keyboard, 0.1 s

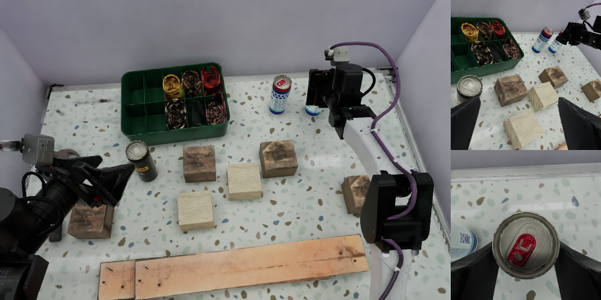R 267 772 608, -5 48 88, 100 1 5, 53. L -218 555 270, 44 12 89, 84 -40 -36, 85. Camera 872, -1 88 47, 100 1 0

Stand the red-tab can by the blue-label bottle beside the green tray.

R> f1 z23
